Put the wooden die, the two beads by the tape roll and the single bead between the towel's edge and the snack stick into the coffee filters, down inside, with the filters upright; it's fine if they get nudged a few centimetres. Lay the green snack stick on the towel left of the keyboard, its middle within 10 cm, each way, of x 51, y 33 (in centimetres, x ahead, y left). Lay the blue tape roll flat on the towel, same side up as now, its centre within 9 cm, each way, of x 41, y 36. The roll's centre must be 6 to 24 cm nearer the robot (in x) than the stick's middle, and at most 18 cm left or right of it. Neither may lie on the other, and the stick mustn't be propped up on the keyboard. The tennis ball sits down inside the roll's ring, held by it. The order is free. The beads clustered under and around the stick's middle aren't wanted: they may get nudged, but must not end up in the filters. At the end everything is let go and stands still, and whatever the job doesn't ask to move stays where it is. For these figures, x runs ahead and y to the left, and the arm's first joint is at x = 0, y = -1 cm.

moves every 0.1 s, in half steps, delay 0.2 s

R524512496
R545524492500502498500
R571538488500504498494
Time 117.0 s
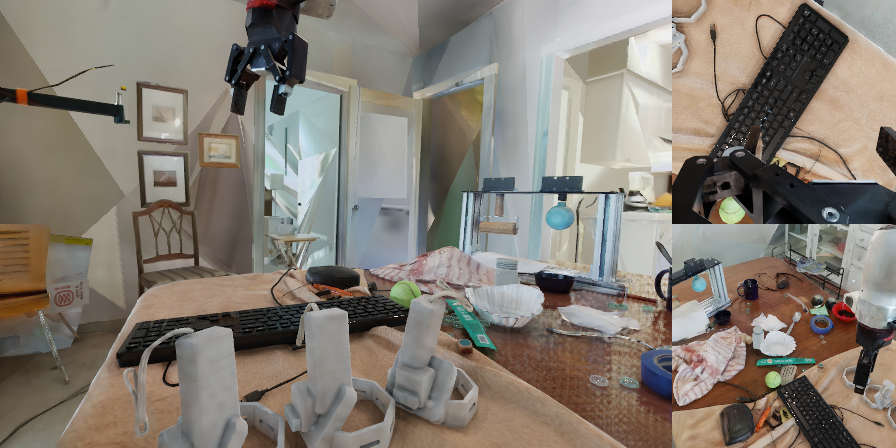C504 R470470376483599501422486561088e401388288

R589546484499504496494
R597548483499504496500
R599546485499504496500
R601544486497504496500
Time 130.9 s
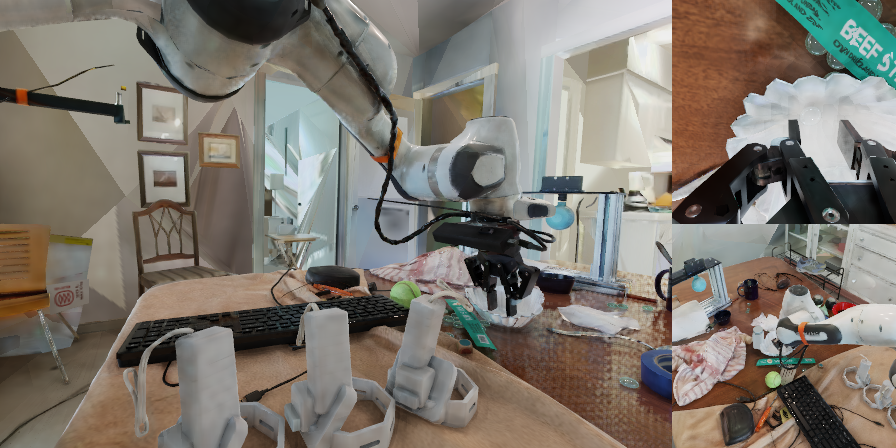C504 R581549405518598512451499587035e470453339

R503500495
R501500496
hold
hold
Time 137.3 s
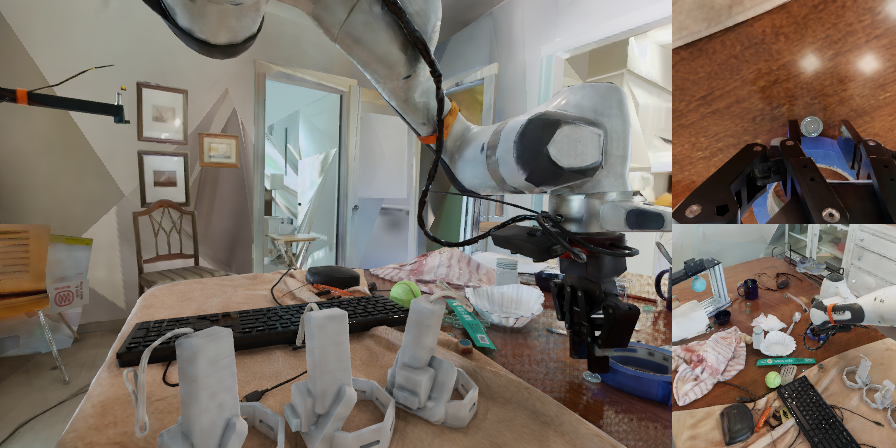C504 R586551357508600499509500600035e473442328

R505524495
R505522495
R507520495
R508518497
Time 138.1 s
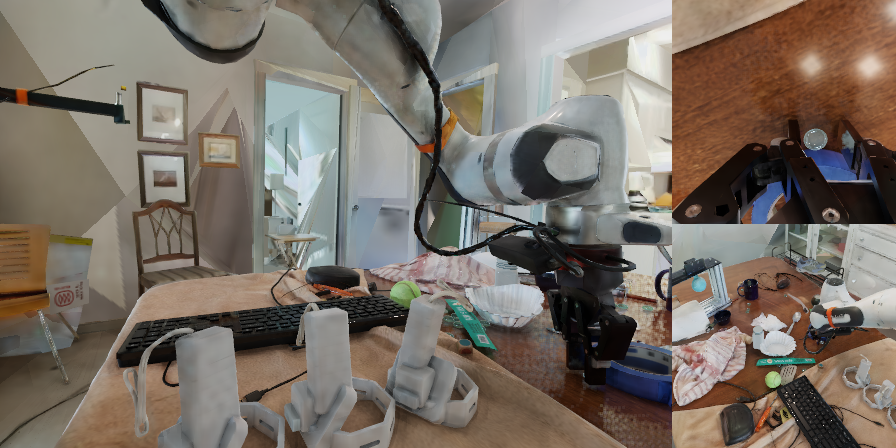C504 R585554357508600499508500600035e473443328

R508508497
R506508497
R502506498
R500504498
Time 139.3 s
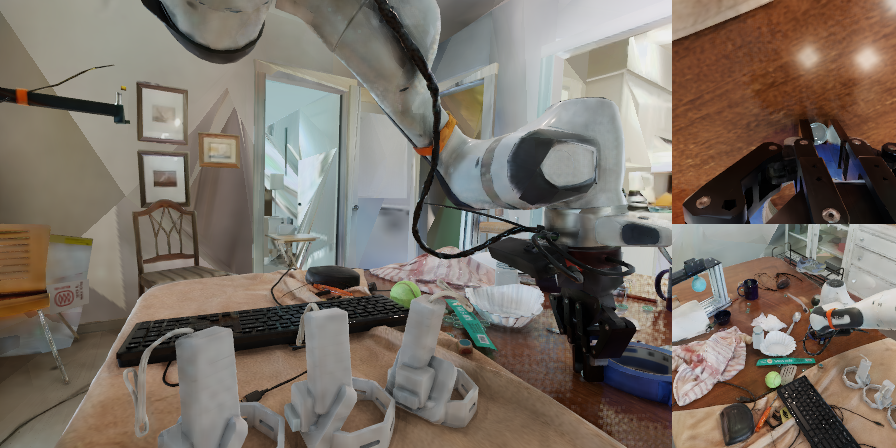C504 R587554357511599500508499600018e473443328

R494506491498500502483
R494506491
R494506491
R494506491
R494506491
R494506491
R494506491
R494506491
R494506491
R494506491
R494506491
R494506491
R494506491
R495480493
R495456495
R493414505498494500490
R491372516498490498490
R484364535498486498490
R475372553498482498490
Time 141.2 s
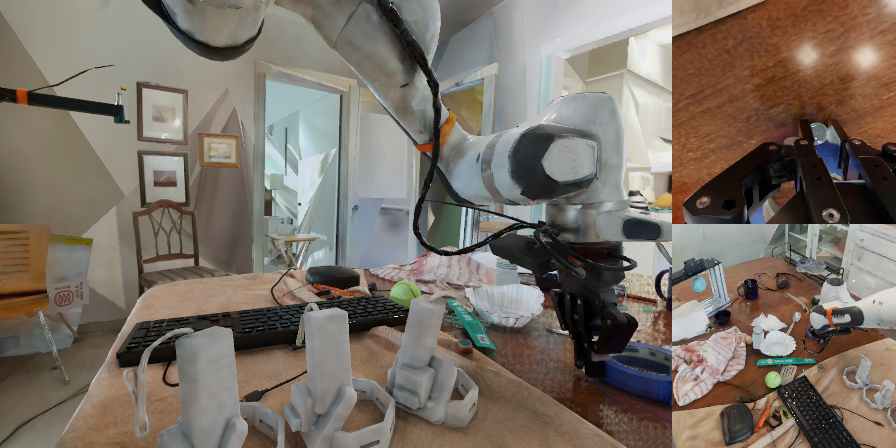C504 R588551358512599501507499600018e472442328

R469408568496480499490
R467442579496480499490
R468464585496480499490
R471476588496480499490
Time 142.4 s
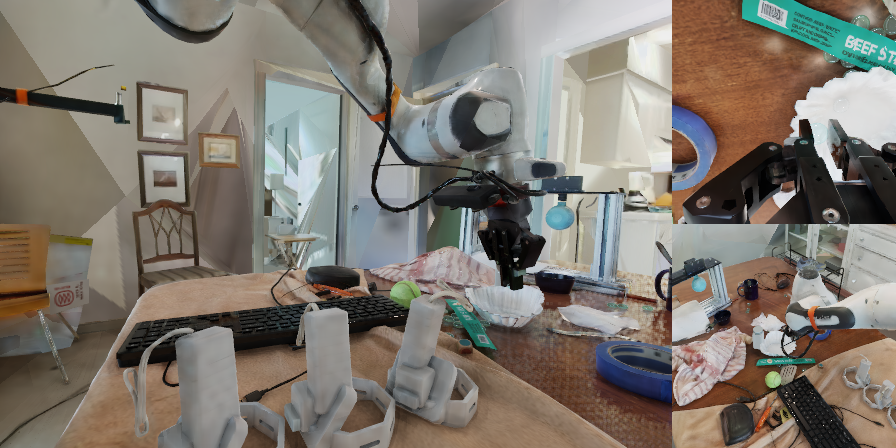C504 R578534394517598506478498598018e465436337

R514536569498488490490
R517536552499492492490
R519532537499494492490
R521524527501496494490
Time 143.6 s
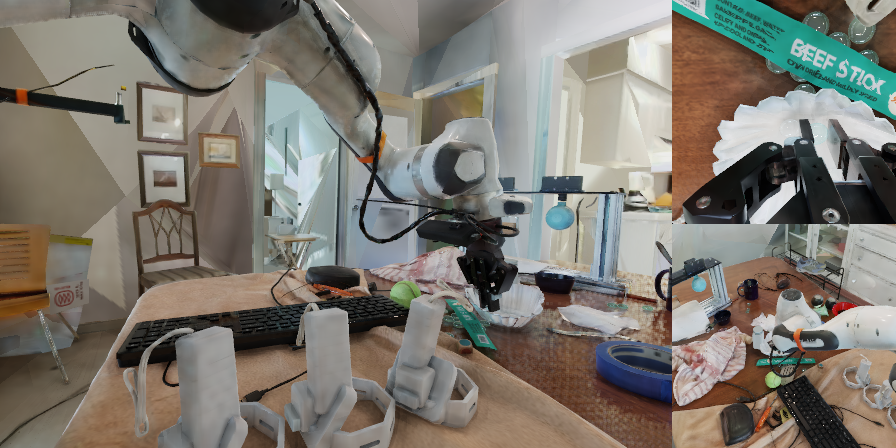C504 R577549408520598507469500595018e466450343

R515494516
R515490514501500496514
R515488514501500496514
R515486514502500498514
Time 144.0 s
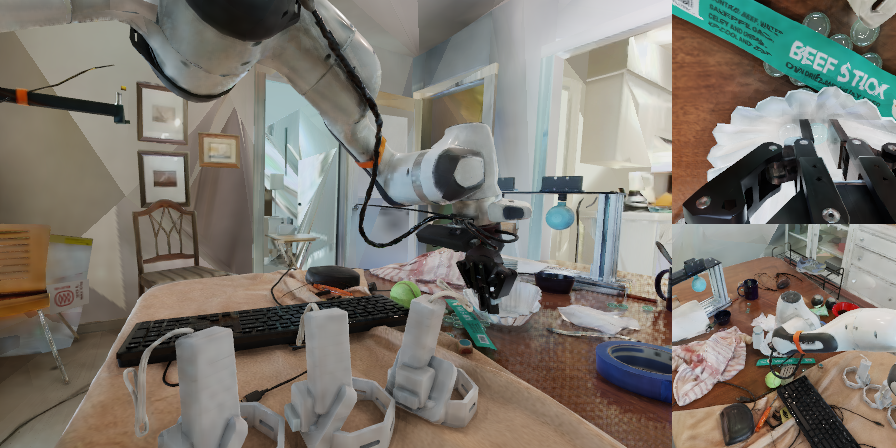C504 R577550408520598506469500595018e466452343

R515486514502500498505
R512486512
R510490508
R505494505
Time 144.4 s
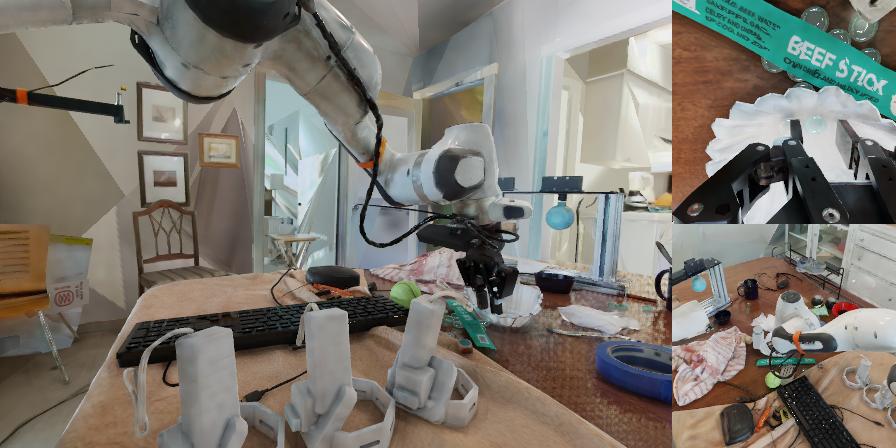C504 R578549409521597507469500595032e467453343

hold
hold
R495500497
R496498499
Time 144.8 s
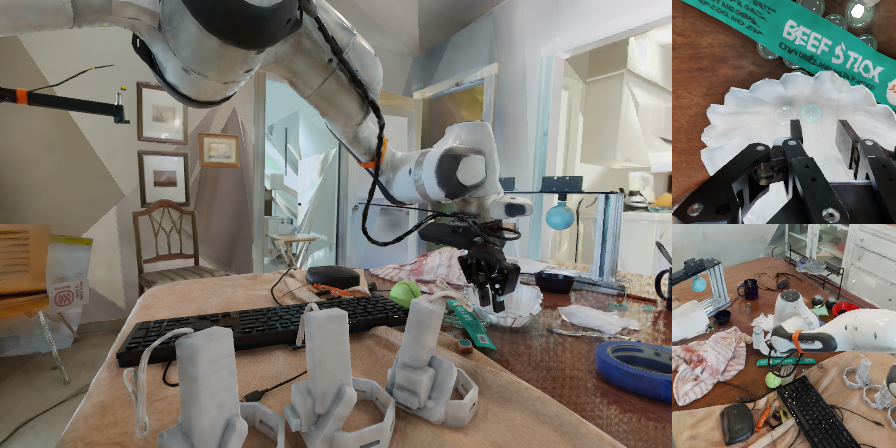C504 R579549410522597508468500595032e467454343

R496498499
hold
hold
hold
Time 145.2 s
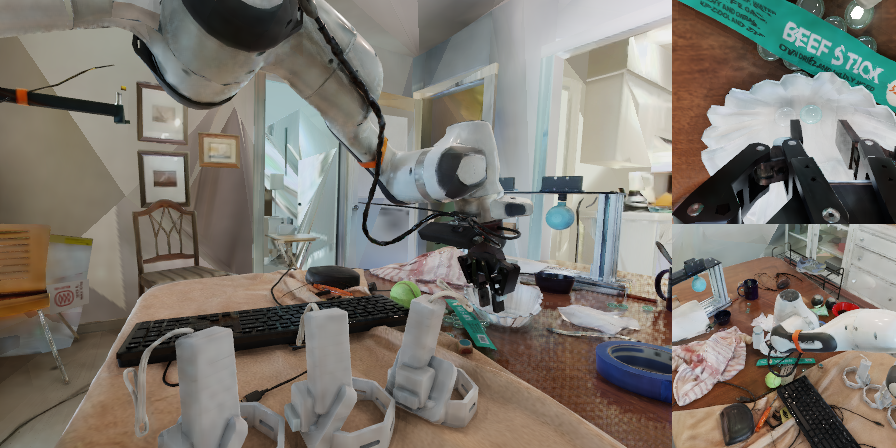C504 R579549410521597507469500595032e467454343

R498474498
R498448498
R490424488498492500500
R479408475496484503500
R461418452493468507500
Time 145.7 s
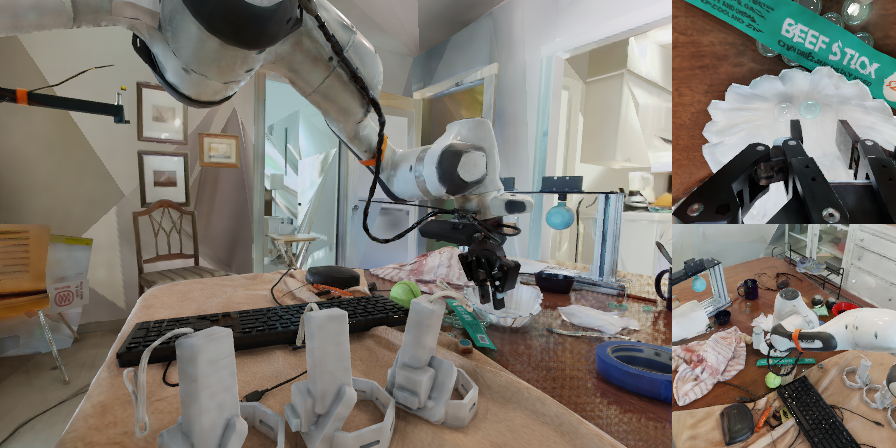C504 R579546410522597507469500595032e467453343

R444436433492454510500
R431462421490446512500
R424482416490444514500
R423492420490442514500
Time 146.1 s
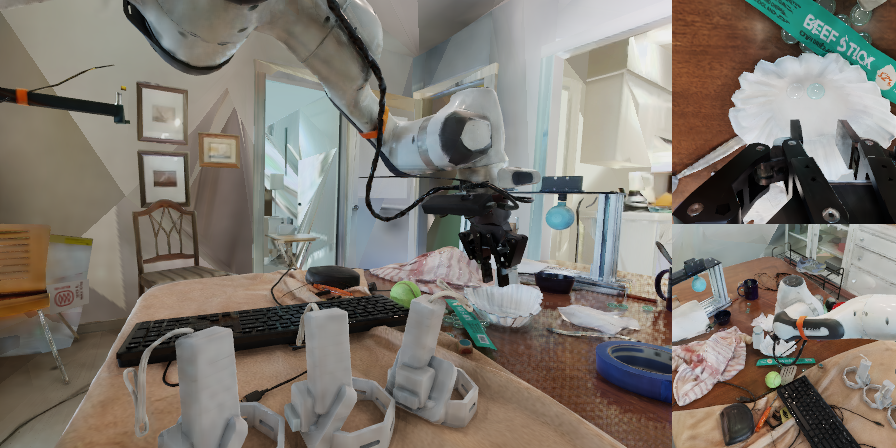C504 R578535406520598507457502590032e466443340

R424498424490440512500
R426498426492440512504
R426498428492440510500
R428498425492440510505
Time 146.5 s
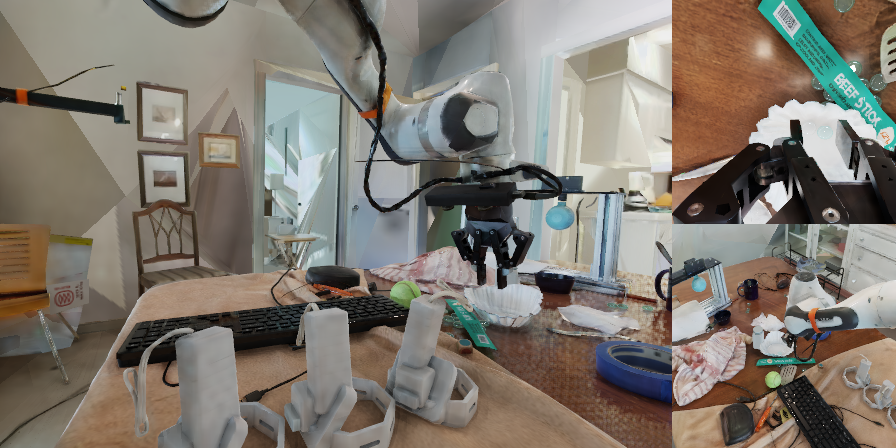C504 R571534395512599506434504575032e464432335

R428498425494440509500
R428500423494440509500
R428504423494442509500
R441502439495456507500
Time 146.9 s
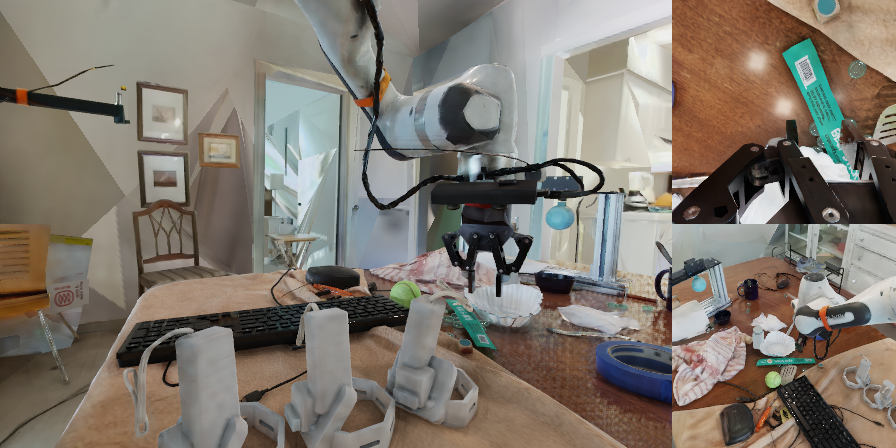C504 R563536384505600503414503551038e463425329

R446506447497464507500
R451508454499468504500
R454510457499470504500
R461510462498474502500
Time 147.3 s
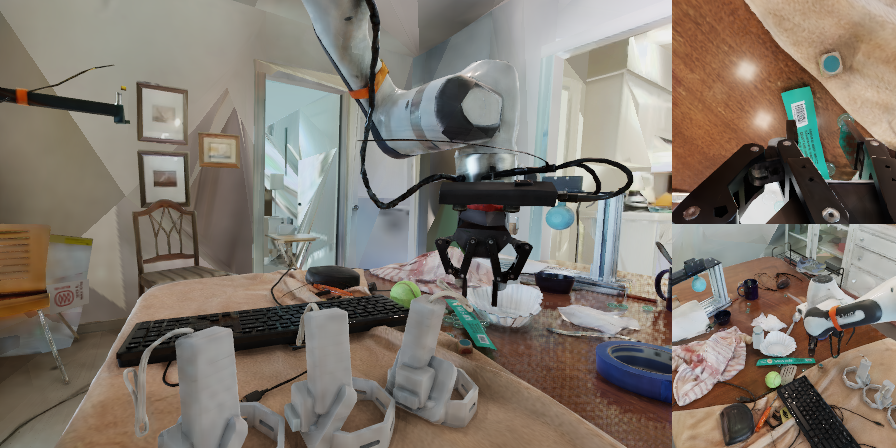C504 R558537377501600500406501535038e461421326

R468506469500480500500
R473506476502486500500
R476506480504490497500
R480506481504492497500
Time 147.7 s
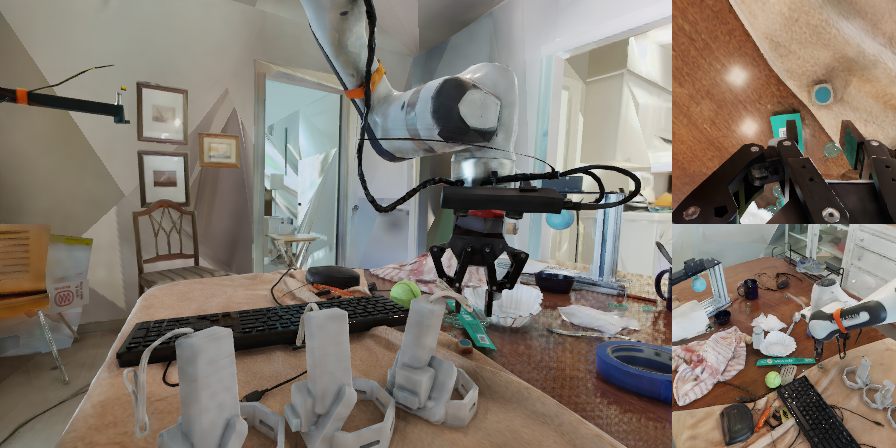C504 R553540373498600498403499525038e461419324

R480508481506492497500
R482508481505494495500
R485504484505494495500
R488500488505494495500
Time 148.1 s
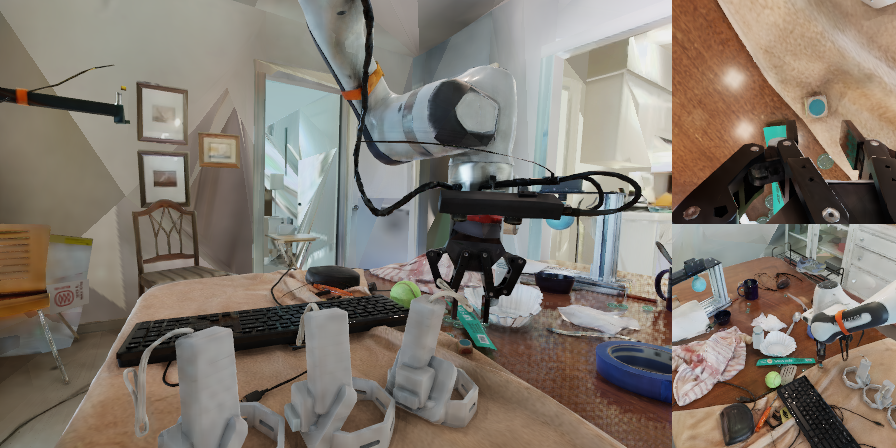C504 R552541371497600498403498524038e461419324

R488496492505494495500
R491494494505494495500
R491494494504496497500
R493494493504496497500
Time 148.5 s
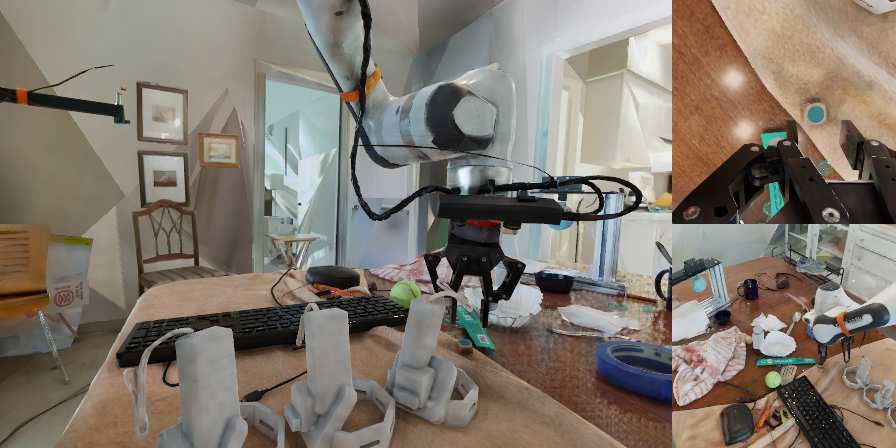C504 R551542370498600498403498524038e460418323

R491496494
R491498494
R493500497
R496502501
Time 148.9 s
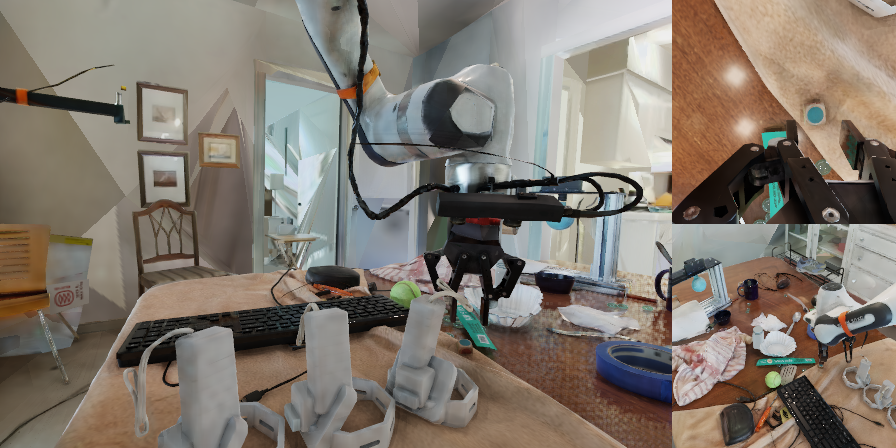C504 R551542369499600499403500522038e460417322

hold
R501502504
R501502504
R503502504
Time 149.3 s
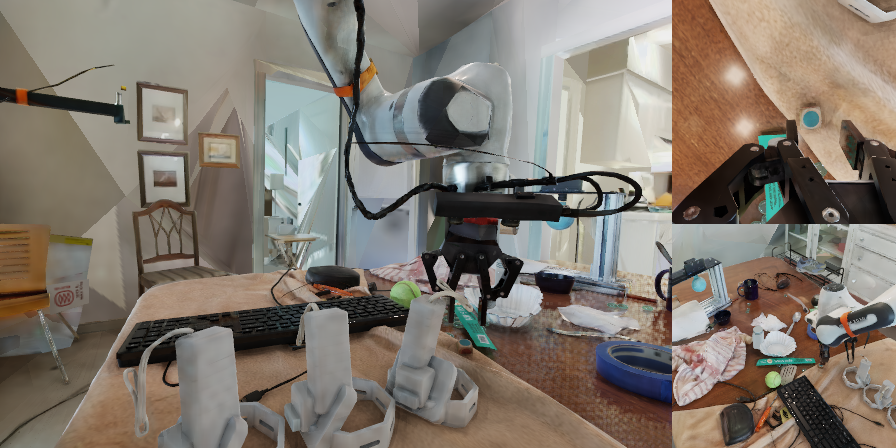C504 R550541369499600499402500522038e459416322

R503502504
hold
hold
hold
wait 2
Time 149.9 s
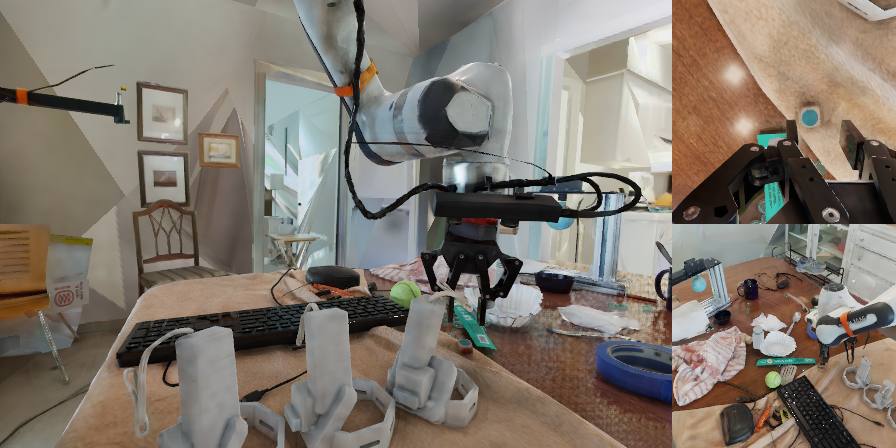C504 R550541369499600500402499522038e459416322

hold
hold
hold
hold
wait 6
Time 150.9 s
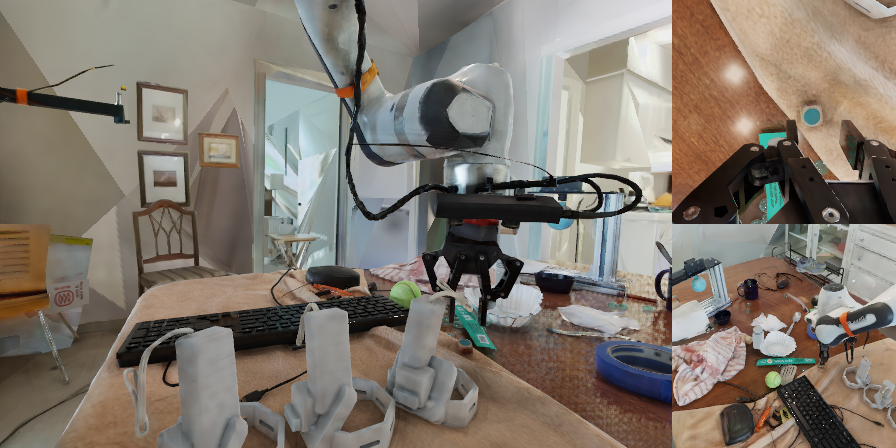C504 R550542369499600500402499522038e459416322

R502514500500490500500
R504528501500482500500
R509536503500480500500
R509538505500484498500
R507534505502490498500
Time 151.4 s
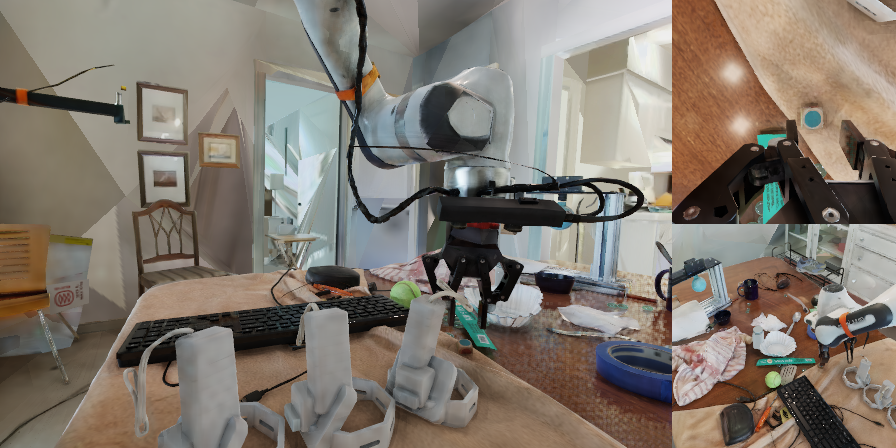C504 R550543369499600499402499517038e460417322

R505528505502494498500
R505522503
R505518503
R503516504
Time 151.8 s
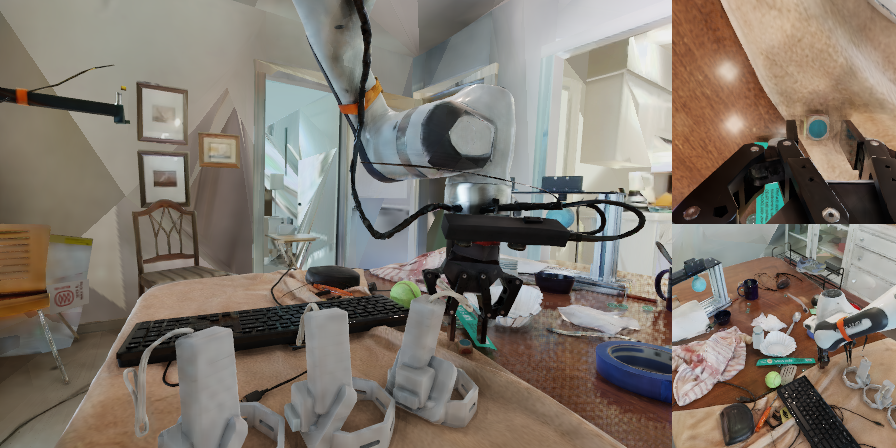C504 R550549369498600499401498512038e462420323

R503516504
R503512504
R503508504
R503504504501500496463
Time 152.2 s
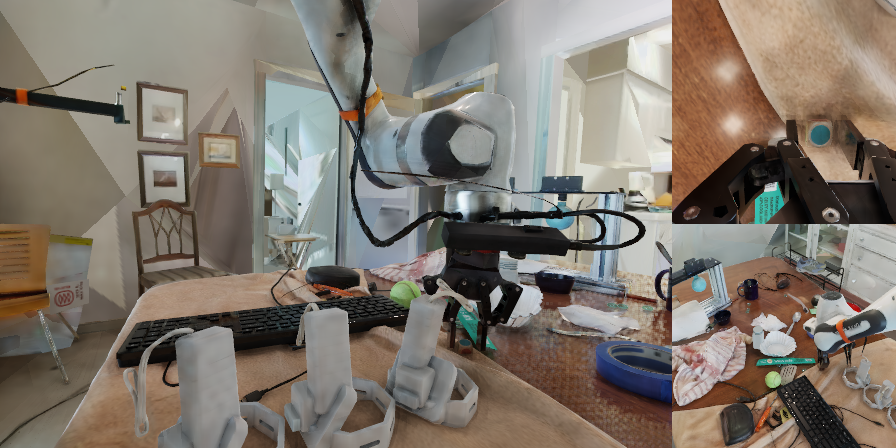C504 R550551369498600500401498512038e463421323

R503500504501500496463
R500500502500500498467
R498500498500500498477
R497500496498500498481
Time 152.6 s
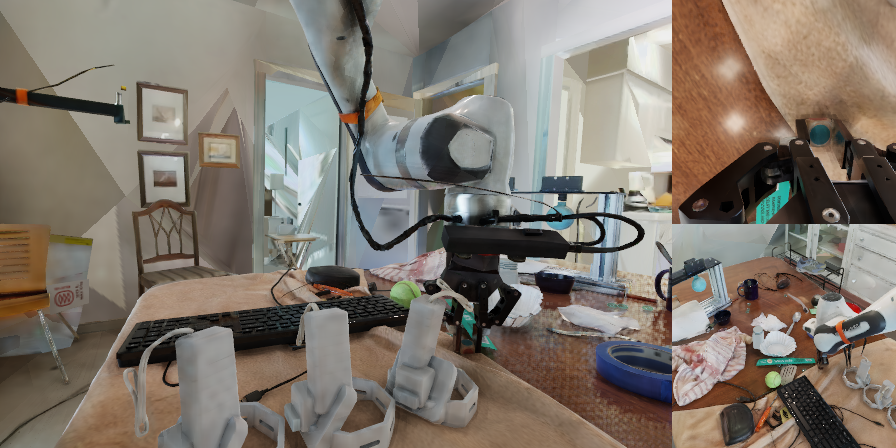C504 R551552370499600500401499512022e463422323

R497500496498500498481
R497502496498500500481
R497500496
R497500496
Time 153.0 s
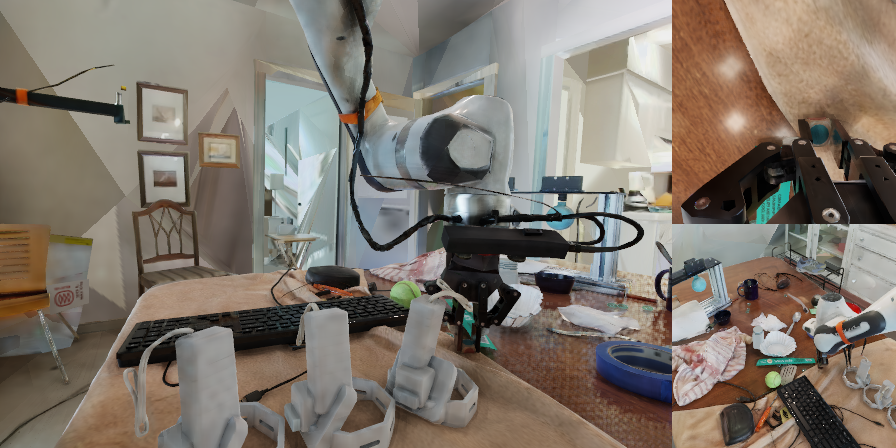C504 R551552370499600500401499511020e463422323

hold
hold
hold
hold
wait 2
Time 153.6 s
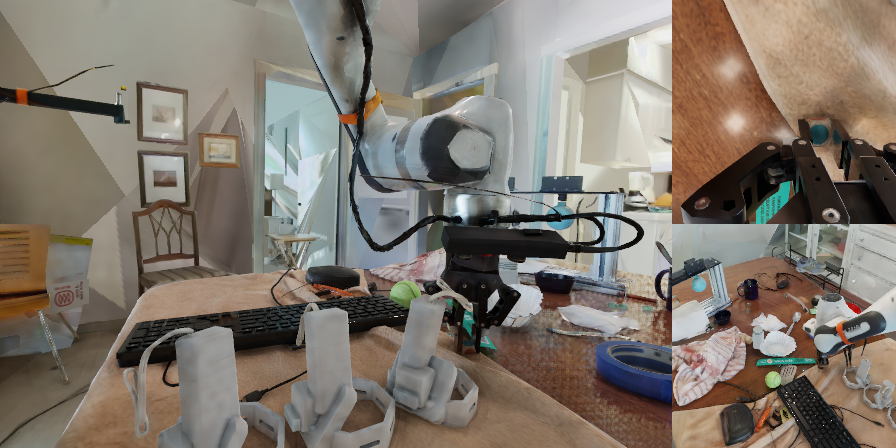C504 R551552370499600500401499511020e463422323

R498474500
R500448502
R506422509502504500490
R509400515506510499490
R519398527510516498490
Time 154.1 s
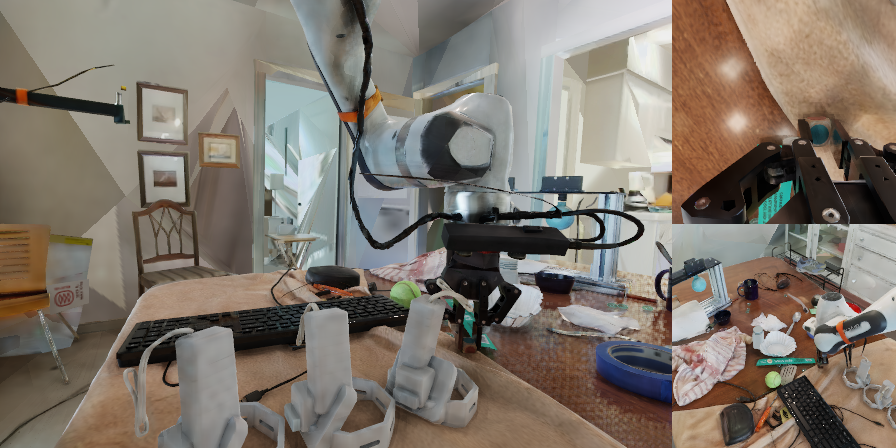C504 R551550370500600500401500512020e463421323

R527406540512522498490
R538430556516526497490
R547452571518528499490
R555474580520532499490
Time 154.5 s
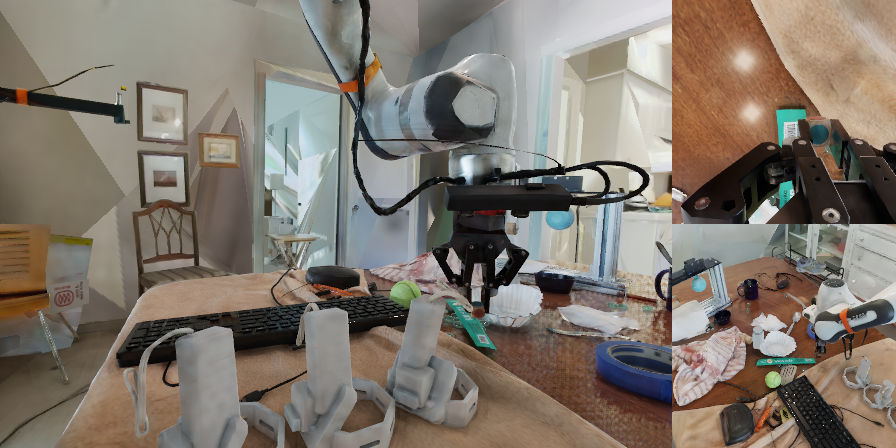C504 R556537373505600504402504520020e460416321

R564490586522532496490
R571502591524534496490
R578508596525534494490
R580510598525534492490
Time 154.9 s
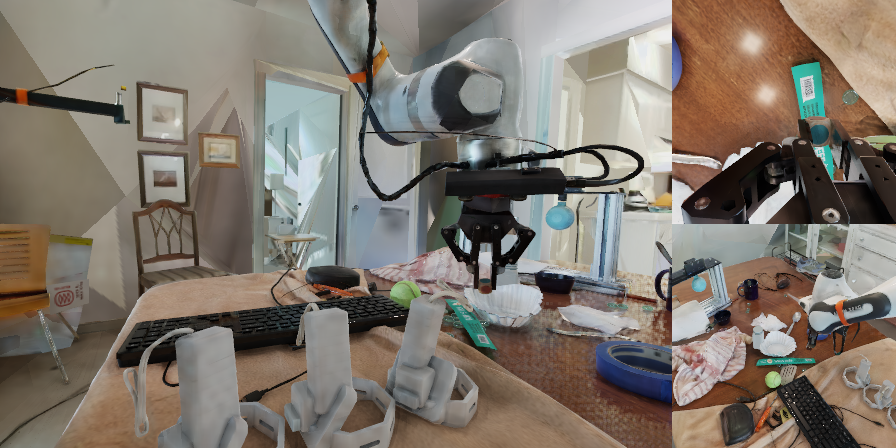C504 R563531383509599512407504537020e461419323

R582508599523534492490
R582510599523532490490
R585510601523530490490
R582524595521528490490
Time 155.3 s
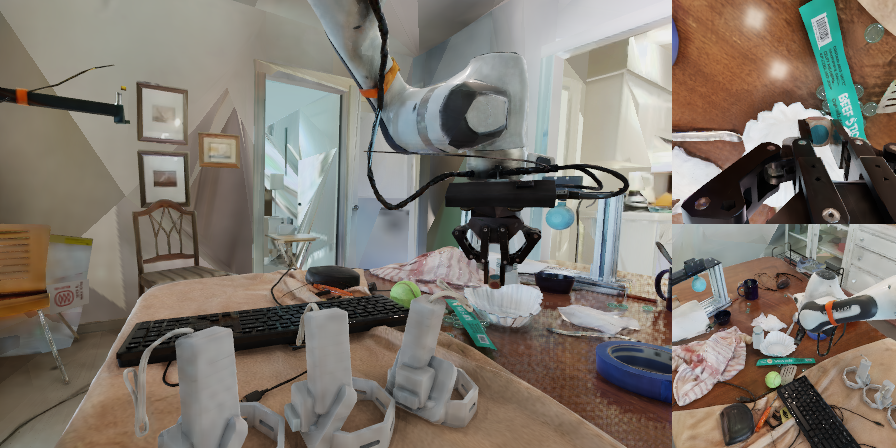C504 R573532394516597520416502553020e465427327

R579536590519526491490
R561534570513518494490
R549544558509512494490
R541544548507508495490
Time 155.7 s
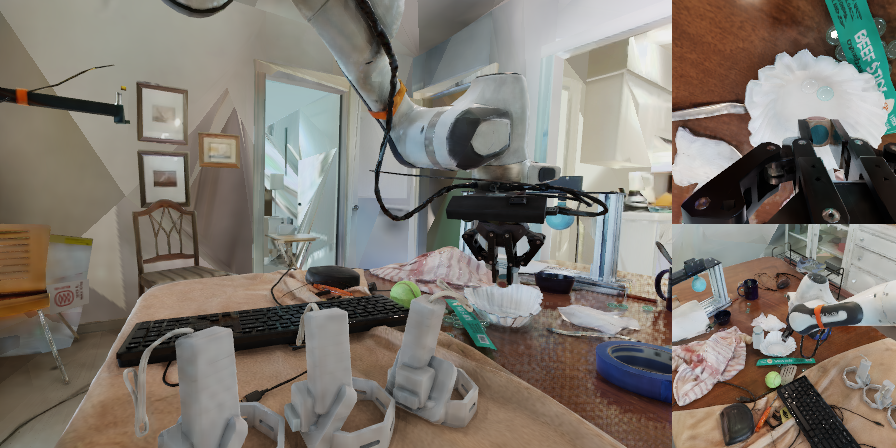C504 R580534403521594525423500564020e469436330

R536542542507504495490
R529532536505502495490
R522528533505502495490
R517524529503500495490
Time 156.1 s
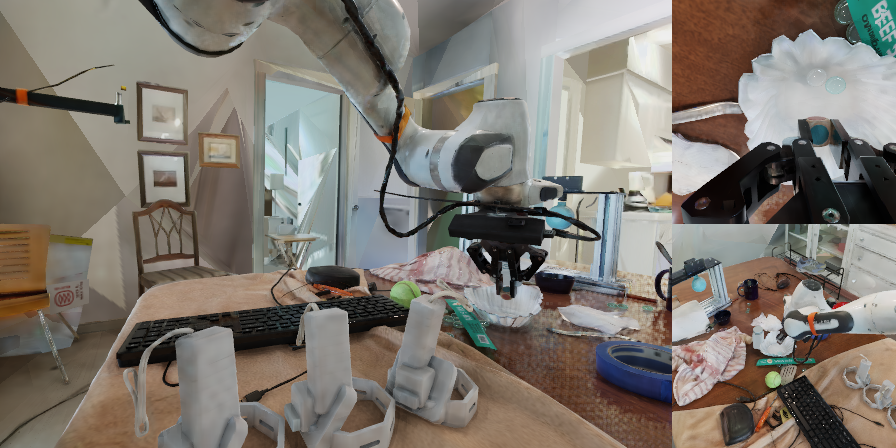C504 R584541407523594526426499567020e471445333

R515520528
R513518526
R512516524
R510518523
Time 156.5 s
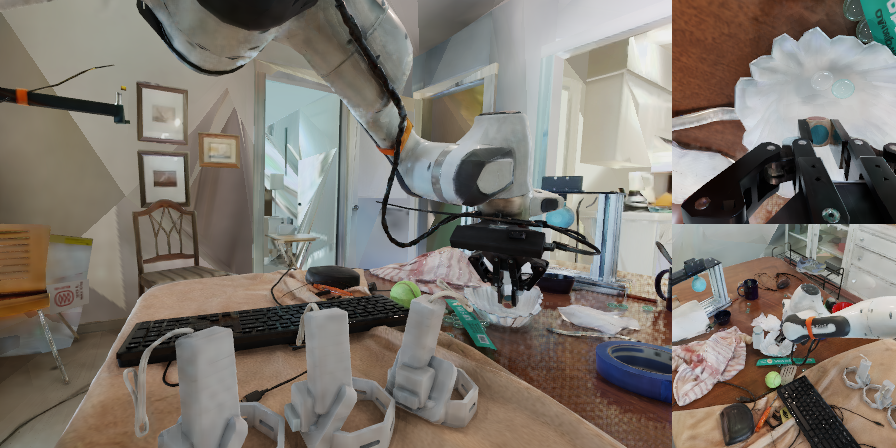C504 R586545408523593527426499568020e472450334

R510518523
R510516523
R510510523503500495515
R508504523503500495515
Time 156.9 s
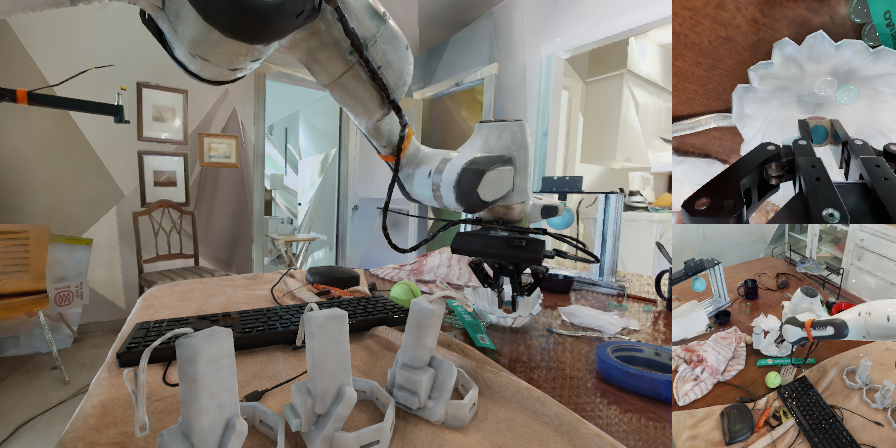C504 R586548408523593527426499568020e473453334

R508500521503500495515
R506498521503498495506
R506498521
R503500518
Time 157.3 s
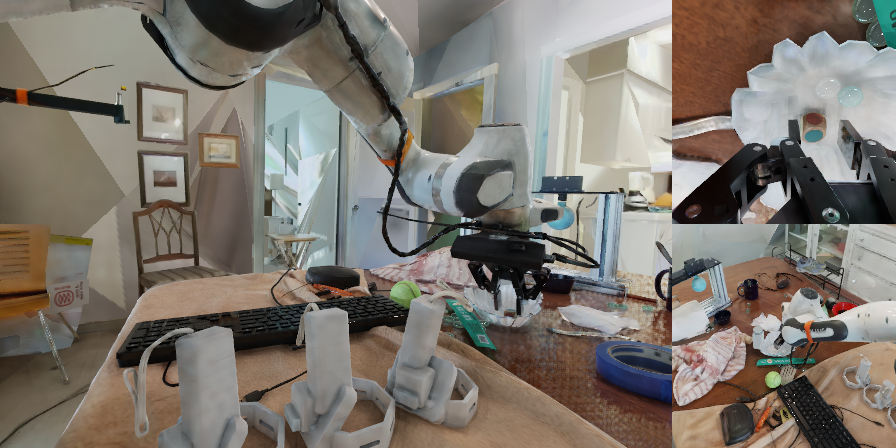C504 R587549409524593527427499568035e473454335

R504502511
R503502506
R504502499
R503500495
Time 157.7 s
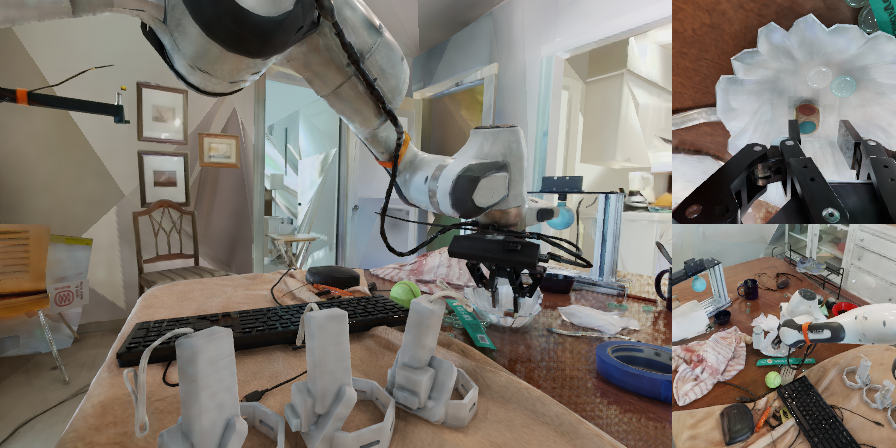C504 R587549412525592528427499568035e472455336

R501498496
hold
hold
hold
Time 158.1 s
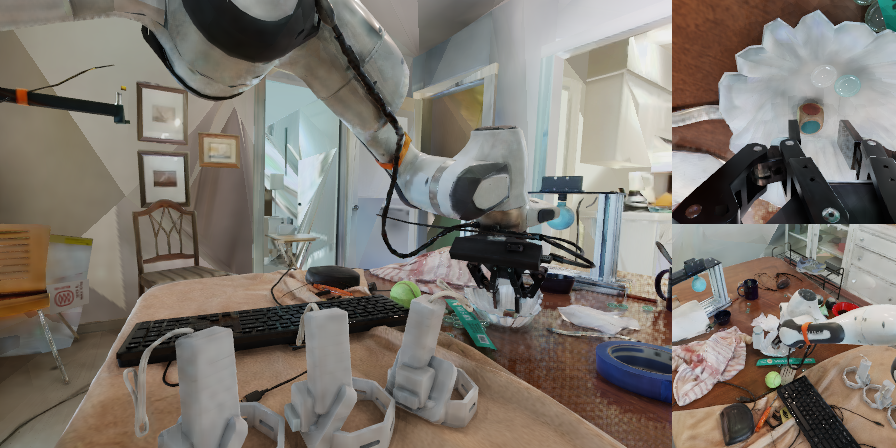C504 R587549411526592528426500567035e472456336

hold
R498474498
R498448498
R484424493498504502500
R471408483497506505500
R441422464494512509500
R415440446492518514500
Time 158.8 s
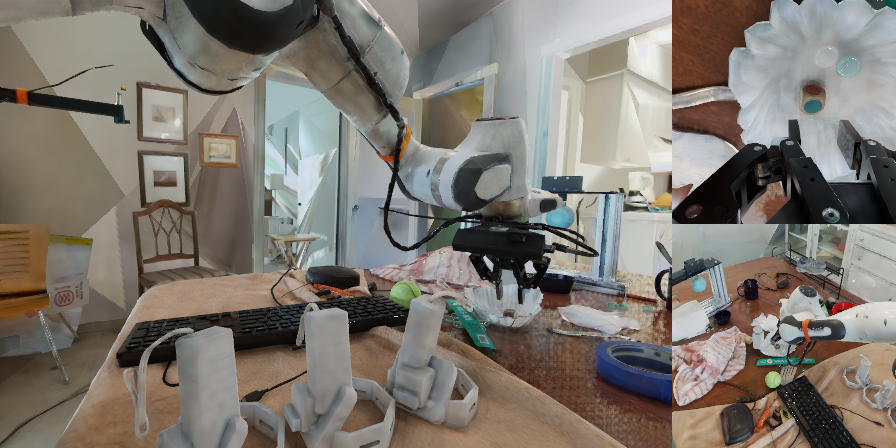C504 R589543412528591529426501567035e472453336

R393468434491524516500
R384484427490526514500
R379494424490528514500
R379502422490528512500
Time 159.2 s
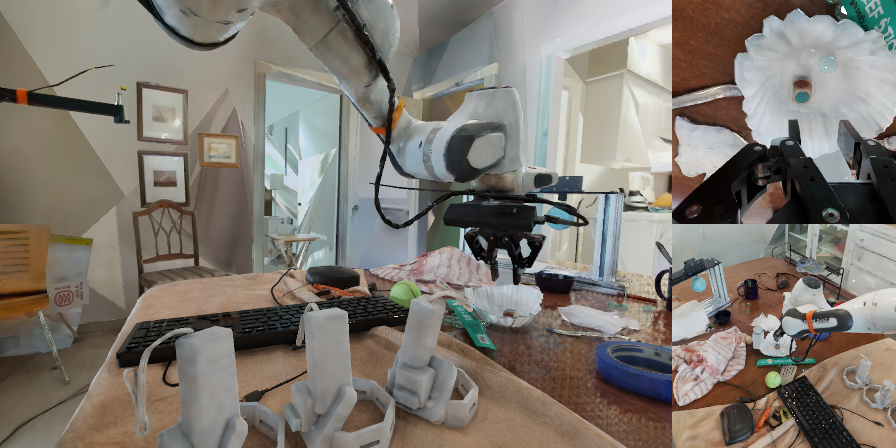C504 R583535408527593526430500571035e468440335

R379506422492530512500
R381508423492530512500
R388514428494526509500
R400518438494524509500
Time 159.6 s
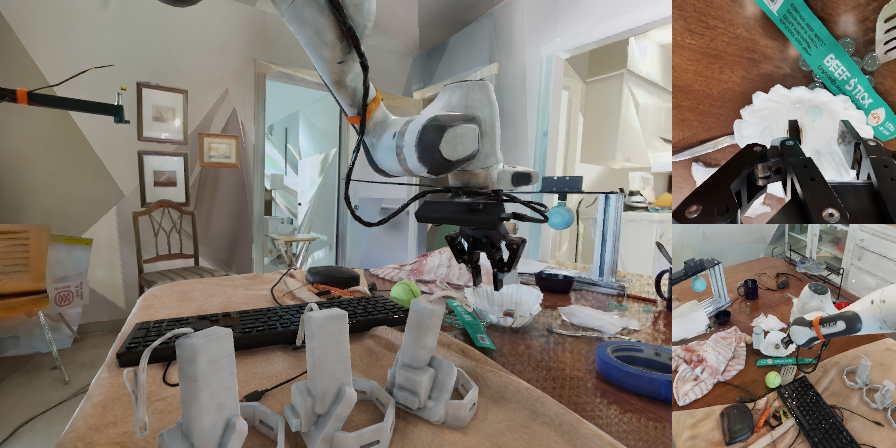C504 R569536398525595519440500580035e460426334

R413518446495520507500
R436510460497514505500
R448510469498512502500
R455510473498510502500
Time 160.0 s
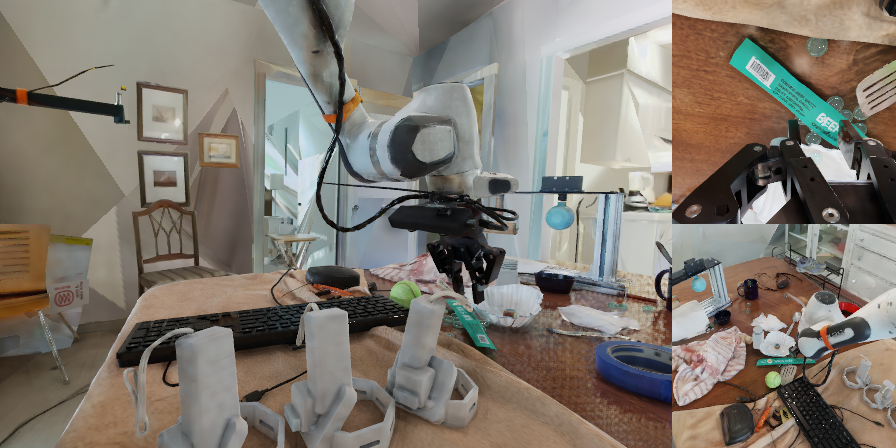C504 R560540392523596515446500584035e456421334

R459512477498508502500
R462510480498508502500
R465508484498508502500
R467506485498508502500
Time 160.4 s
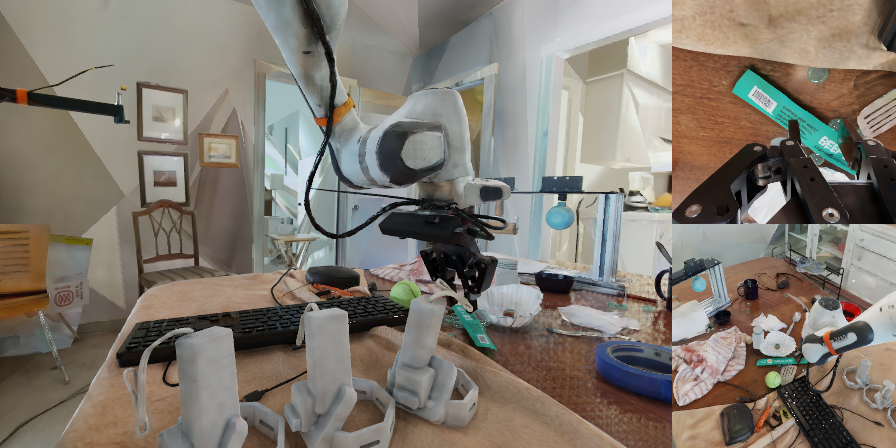C504 R556543390523596514448500585035e455419334

R467506485498506502500
R467506485500506502500
R469504487500506502500
R472498491500506502500
